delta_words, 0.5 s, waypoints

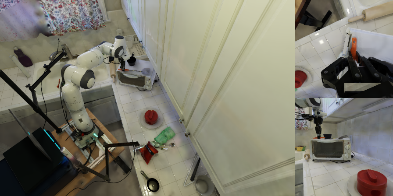R -227 1065 1124, -4 100 0, 7 1 100, 17. Camera 1290, 0 81 59, 100 0 0

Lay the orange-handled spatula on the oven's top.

R down 8 away 5 cw 1 tipright 2 close 12
